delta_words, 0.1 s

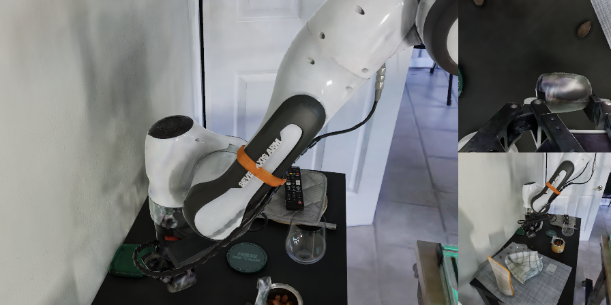R -95 720 622, -1 100 1, -80 0 -60, 44. Camera 785, 0 57 82, 100 0 0

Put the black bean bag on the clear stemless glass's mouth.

R right 58 up 51 away 21 tipnear 1 tipright 1 close 40
